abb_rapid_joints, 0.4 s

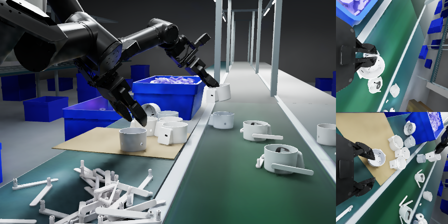R joints -43 -17 77 -108 -81 49 -48, 316 166 104, 34 50 -80, 78 -62 -5, 68. L joints -29 23 37 -79 -13 65 -29, 531 648 153, 68 24 -69, 43 -90 10, 7. Camera 592 -801 319, -18 97 -18, 98 19 0
T_ROB_R: MoveAbsJ [-43.4,-16.8,76.9,-107.6,-81.0,49.0,-47.8], vmax, fine, tool0;
T_ROB_R: g_MoveTo 67.9;
T_ROB_L: MoveAbsJ [-28.8,22.5,36.9,-79.0,-12.6,65.0,-28.7], vmax, fine, tool0;
T_ROB_L: g_MoveTo 6.9;

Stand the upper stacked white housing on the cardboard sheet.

T_ROB_R: MoveAbsJ [-46.0,-30.2,69.7,-122.6,-93.0,53.7,-52.3], vmax, fine, tool0;
T_ROB_R: g_MoveTo 92.1;
T_ROB_L: MoveAbsJ [-11.3,7.4,44.6,-115.5,-11.6,67.3,-32.1], vmax, fine, tool0;
T_ROB_L: g_MoveTo 0.0;
